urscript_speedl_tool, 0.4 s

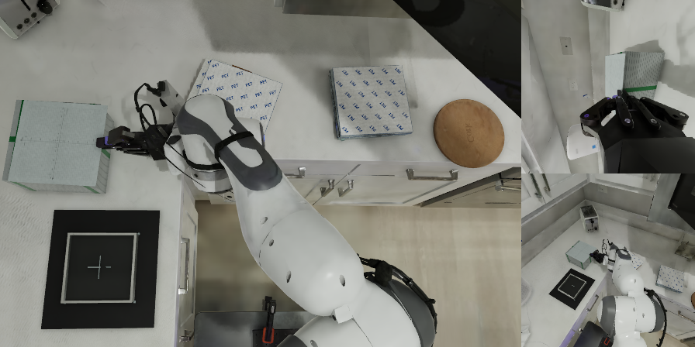R -278 871 271, -97 24 4, 24 97 -1, 5. Camera 990, 6 97 23, 100 -6 0

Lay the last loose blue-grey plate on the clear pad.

speedl(in_tool([-0.046, -0.086, -0.040, 0.22, 0.00, 0.00]), a=5)
rq_move(254)
